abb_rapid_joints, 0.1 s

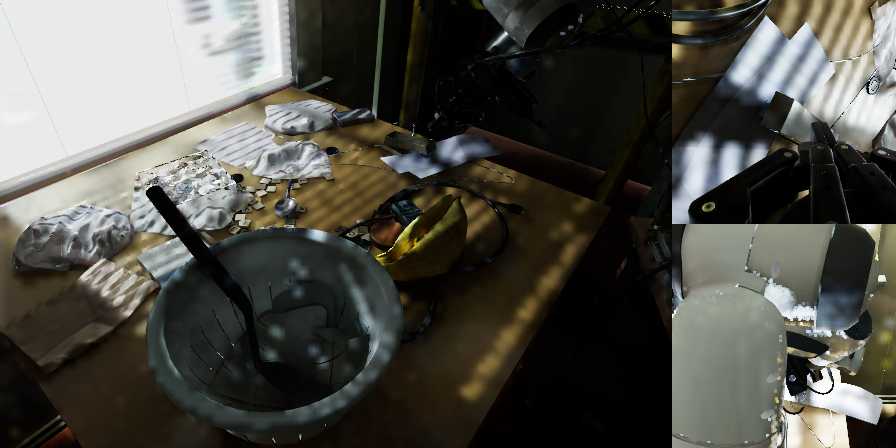R joints -48 25 10 -125 83 161 -30, 493 -367 104, 59 2 -81, 81 3 59, 0. Camera 480 483 521, 19 -74 -64, -97 -26 1
MoveAbsJ [-48.1,24.8,9.7,-124.9,83.0,160.8,-29.8], vmax, fine, tool0;
g_MoveTo 0.4;

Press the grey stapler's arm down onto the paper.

MoveAbsJ [-47.8,27.3,9.2,-122.8,81.3,160.9,-28.3], vmax, fine, tool0;
g_MoveTo 0.0;
